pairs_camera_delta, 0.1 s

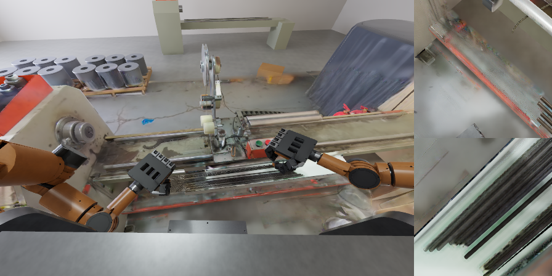R 332 111 713, -1 65 76, 20 75 -64, 19, tips -97 -81 141, -83 -97 143, -60 -113 140, -37 -90 42, -19 -109 34. L -196 195 712, -2 55 83, -5 -83 55, 15, tips -96 82 140, -81 94 141, -57 109 137, -37 90 43, -18 109 35. Base. Head 0 50. Camera 853, 0 -65 -76

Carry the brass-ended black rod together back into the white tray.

R: position x=+0 y=+0 z=+0 rotation rx=+0.1 ry=+0.0 rz=+0.0 grip=-1 thumb thumb_x=+0 thumb_y=+0 thumb_z=+0 index index_x=+0 index_y=+0 index_z=+0 middle middle_x=+0 middle_y=+0 middle_z=+0 ring ring_x=+0 ring_y=+0 ring_z=-1 little little_x=+0 little_y=+0 little_z=+0 | L: position x=+4 y=-3 z=-9 rotation rx=+1.0 ry=+0.2 rz=-0.2 grip=-1 thumb thumb_x=+0 thumb_y=+1 thumb_z=-1 index index_x=+0 index_y=+1 index_z=+1 middle middle_x=+0 middle_y=+1 middle_z=+0 ring ring_x=+0 ring_y=+0 ring_z=+0 little little_x=+0 little_y=+0 little_z=+0 | base forward=+0 left=+0 turn_left=+0.0 | head pan=+0.0 tilt=-0.1
